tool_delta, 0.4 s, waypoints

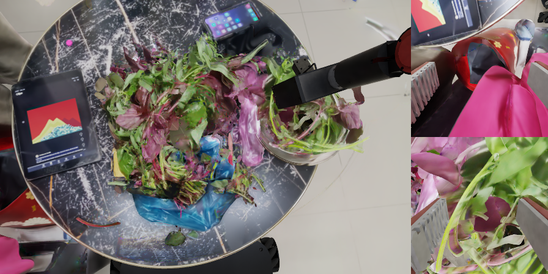R 207 524 244, -12 96 26, 94 2 34, 53. L -395 484 18, -1 95 31, 8 31 -95, 70. Camera 648, 5 96 27, 100 -5 0

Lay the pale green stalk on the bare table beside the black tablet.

R539435503516525473471 L502500501500500500500
